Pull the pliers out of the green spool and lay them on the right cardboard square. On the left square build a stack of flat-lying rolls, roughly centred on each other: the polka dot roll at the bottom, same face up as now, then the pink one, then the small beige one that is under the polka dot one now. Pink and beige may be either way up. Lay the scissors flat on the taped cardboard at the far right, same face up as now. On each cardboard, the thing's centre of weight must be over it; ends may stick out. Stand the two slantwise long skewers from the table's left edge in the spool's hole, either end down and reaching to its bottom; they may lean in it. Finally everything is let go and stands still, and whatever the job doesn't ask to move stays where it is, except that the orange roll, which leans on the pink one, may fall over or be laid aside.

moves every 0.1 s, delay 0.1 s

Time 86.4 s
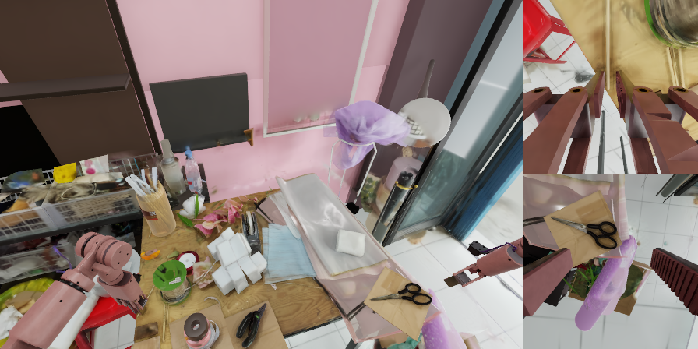C538 R630659337490597523592500540080e641616267 L405703335502600499598498480014e396624272 E500539

L499496501
hold
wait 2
L500500501
L500500502501501500500
L500500502
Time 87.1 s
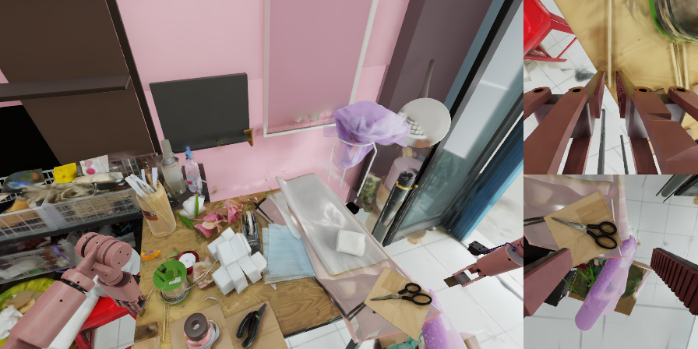C538 R630659337490597523592500540080e641616267 L404702335502600499598498480014e395624272 E500539

L499500502
L499500502500501500500
L500500502
hold
hold
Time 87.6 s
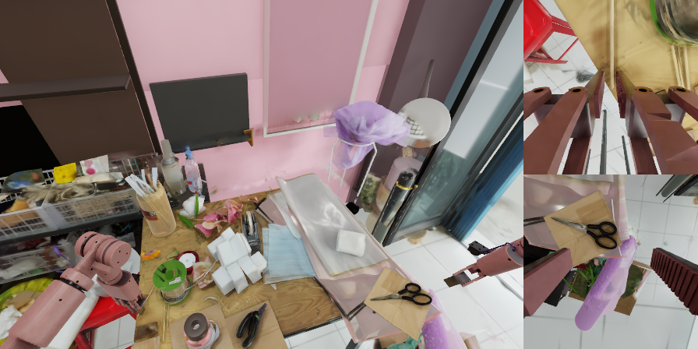C538 R630659337490597523592500540080e641616267 L404702336502600499598498479014e395623272 E500539

L500502500
L500502500
L500502500
L500502500
hold
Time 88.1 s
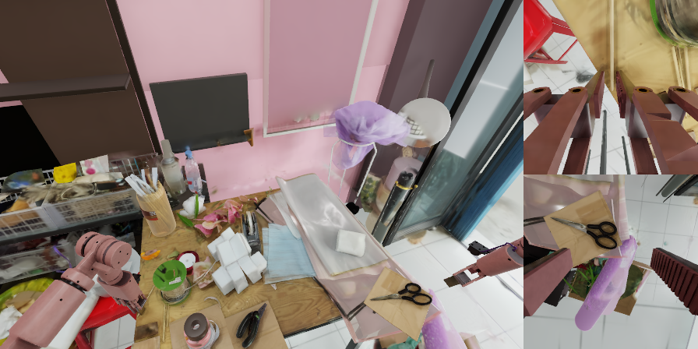C538 R630659337490597523592500540080e641616267 L404703336502600500598498479014e395623272 E500539

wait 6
L500501500
hold
L500501500
hold
L500501500
L500501500500500500492
L500501500500500500492
hold
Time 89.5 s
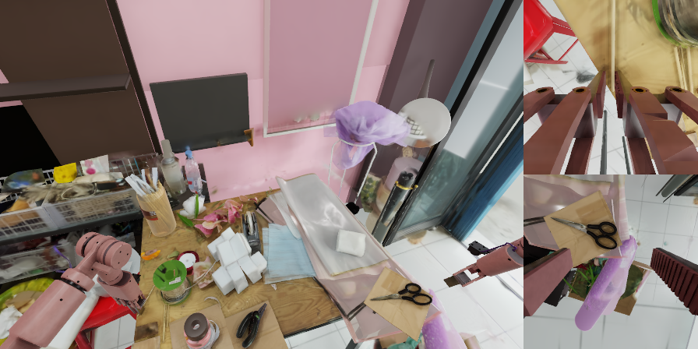C538 R630659337490597523592500540080e641616267 L403703336501600500598499479003e395623273 E500539

hold
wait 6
L500498500
L500495500
L501485500
L501476500
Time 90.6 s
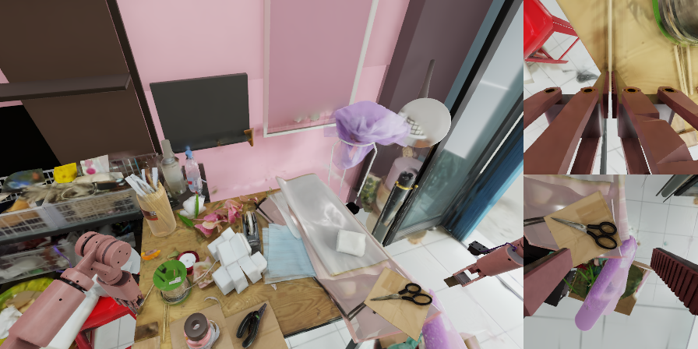C538 R630659337490597523592500540080e641616267 L404700336502600499598498479003e395623273 E500539

L502465502
L503456502
L509455502500498500500
L514457502500496500500
L523468503501495501500
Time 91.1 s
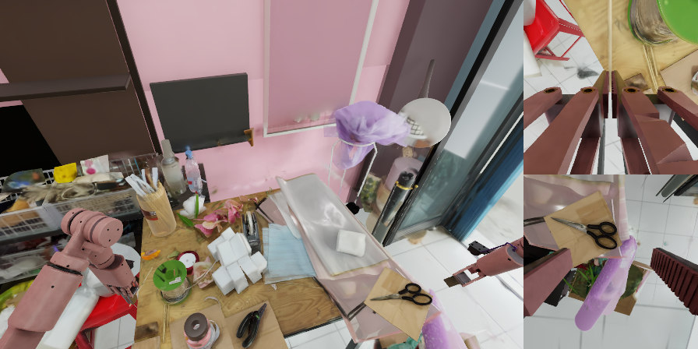C538 R630659337490597523592500540080e641616267 L407679335501600498598498482003e400622278 E500539

L530479503501493501500
L531493502501494500500
L528504501500495500500
L518509499500497500500
L510509500
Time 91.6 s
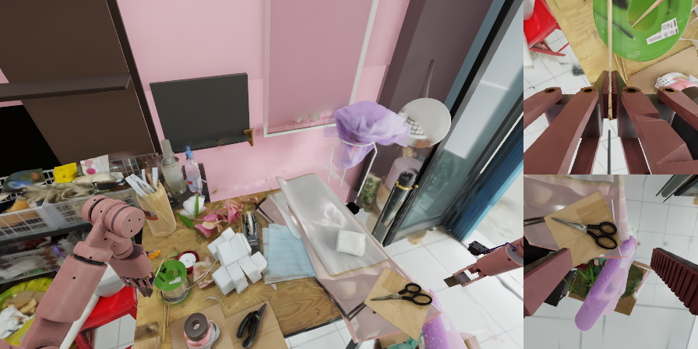C538 R630659337490597523592500540080e641616267 L421675337501600499600499492003e410620280 E500539

L504507499
L501505499
L500503500e494501502
Le494501502
hold
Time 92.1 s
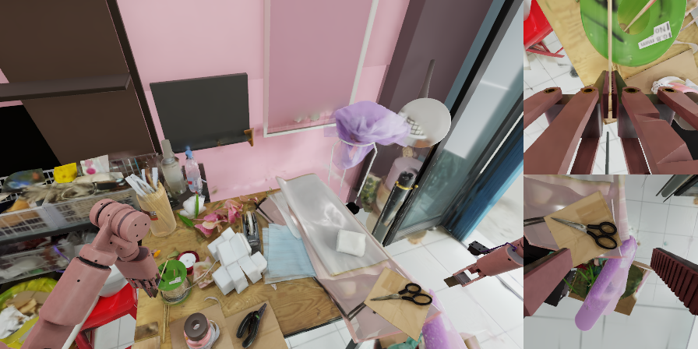C538 R630659337490597523592500540080e641616267 L422677337501600500600499492003e410620280 E500539

hold
hold
L500500500500500500511
L500500500500500500511
L500501500500499500508
